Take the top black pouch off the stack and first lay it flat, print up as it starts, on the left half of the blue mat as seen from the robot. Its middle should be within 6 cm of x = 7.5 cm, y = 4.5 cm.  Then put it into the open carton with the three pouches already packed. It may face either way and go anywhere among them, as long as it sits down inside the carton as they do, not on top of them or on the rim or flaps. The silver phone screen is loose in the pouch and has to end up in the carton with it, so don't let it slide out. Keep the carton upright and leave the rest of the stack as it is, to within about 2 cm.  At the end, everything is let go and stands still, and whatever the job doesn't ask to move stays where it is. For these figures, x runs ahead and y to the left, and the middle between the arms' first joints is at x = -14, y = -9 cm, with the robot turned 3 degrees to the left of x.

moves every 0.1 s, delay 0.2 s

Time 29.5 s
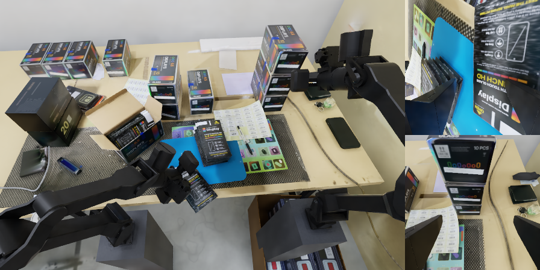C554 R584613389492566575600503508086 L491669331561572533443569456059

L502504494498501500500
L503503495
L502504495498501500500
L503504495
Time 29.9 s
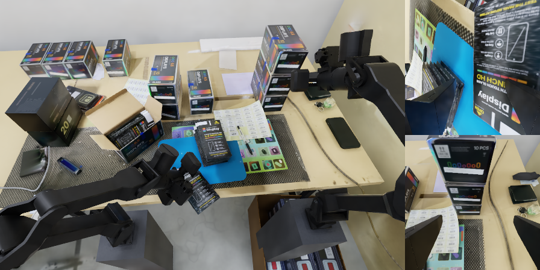C554 R584613389492566575600503508086 L492669330562571532443570456059

L502504495
L503504495498501501500
L501504496
L502503496498501500500
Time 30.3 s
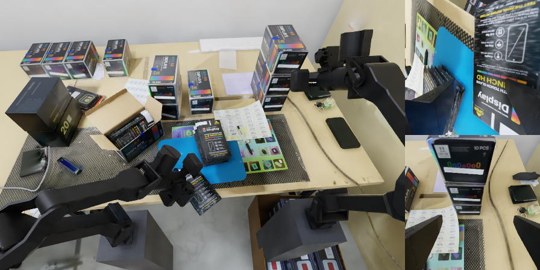C554 R584613389492566575600503508086 L494669329563571531443570457059

L502503496
L503503496
L502503496498501500500
L501504497
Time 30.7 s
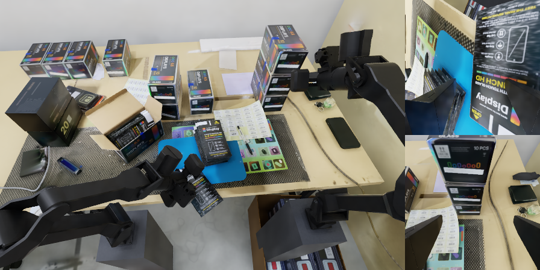C554 R584613389492566575600503508086 L495669328564571530443570457059

L499504498
L499503498
L499503497
L498504498
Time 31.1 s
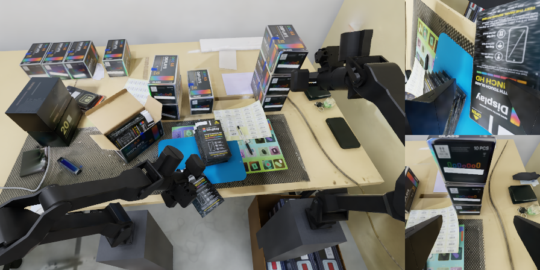C554 R584613389492566575600503508086 L496669328565571529443570456059

L498504498
L498504498
L498504498
L498504498
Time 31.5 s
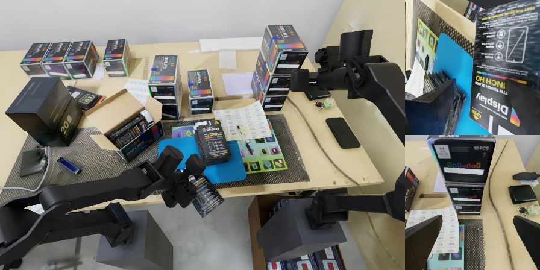C554 R584613389492566575600503508086 L496669328565571529443570456059

L498504498
L498504498
L498504498
L498504498
L498503498
L498504496
L498504494
L498504491
L497505489
L497504491
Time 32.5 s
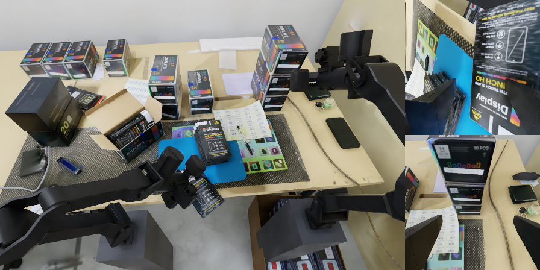C554 R584613389492566575600503508086 L496669327565571529443570457059

L498504493
L498499492
L497495490498501501500
L497491489
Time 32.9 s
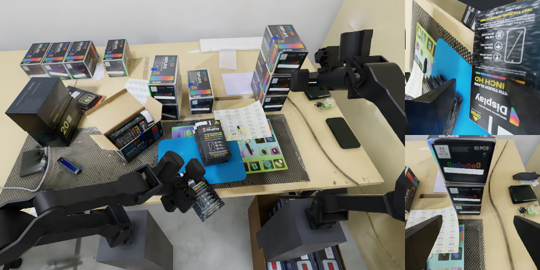C554 R584613389492566575600503508086 L496670324564571528443569456059

L498488491
L498492493499501500500
L498496491
L498498487
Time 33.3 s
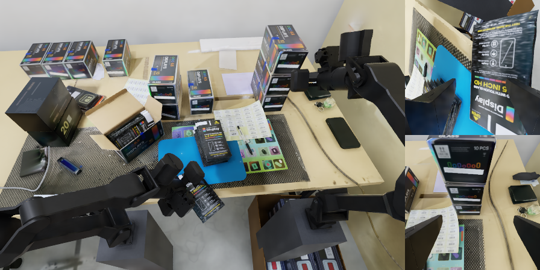C554 R584613389492566575600503508086 L494666319564573526441567455059

L498500484499501500500
L497501486
L498501488499501500500
L498503488
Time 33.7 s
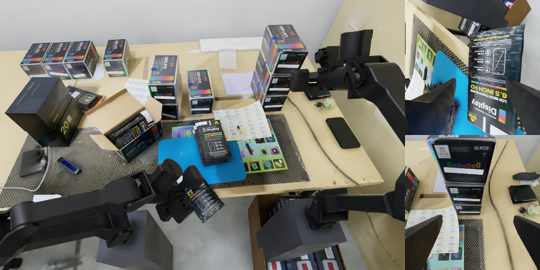C554 R584613389492566575600503508086 L494666315564573524441567456059

L498506488499501500500
L498509487
L498508488499501500500
L498507489
